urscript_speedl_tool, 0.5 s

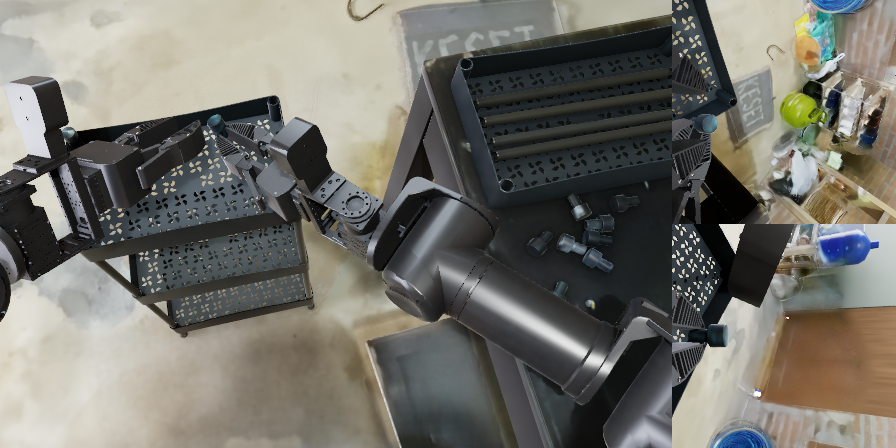R -137 734 392, -73 30 61, 64 0 77, 10. L -186 688 380, 52 48 71, 85 -41 -34, 38. Camera 1467, 0 94 35, 100 0 0

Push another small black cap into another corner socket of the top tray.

speedl(in_tool([0.000, -0.004, 0.001, 0.00, 0.00, 0.00]), a=5) # right
rq_move(255) # right
speedl(in_tool([0.001, 0.002, -0.001, 0.00, 0.00, 0.00]), a=5) # left
rq_move(151) # left
